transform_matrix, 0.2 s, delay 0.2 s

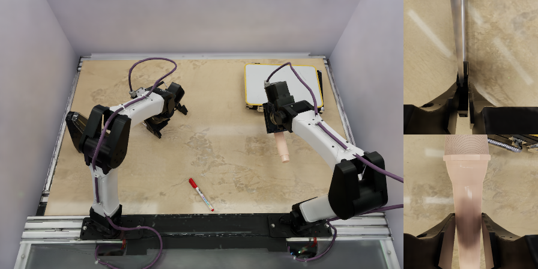R 317 -254 120, 52 -14 -84, 8 -97 21, 34. L 361 197 40, 29 49 -82, 74 -66 -13, 13. Camera -172 12 959, 48 0 -88, -1 -100 0
right matrix: 0.850 0.078 0.521 0.317 0.177 -0.974 -0.143 -0.254 0.496 0.214 -0.841 0.120; gripper: 0.034
left matrix: 0.611 0.735 0.292 0.361 0.567 -0.665 0.486 0.197 0.552 -0.131 -0.824 0.040; gripper: 0.013

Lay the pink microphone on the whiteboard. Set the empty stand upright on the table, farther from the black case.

right matrix: 0.745 0.341 0.573 0.378 0.403 -0.915 0.021 -0.260 0.532 0.215 -0.819 0.149; gripper: 0.000
left matrix: 0.582 0.732 0.355 0.398 0.582 -0.679 0.446 0.222 0.568 -0.053 -0.821 0.068; gripper: 0.000
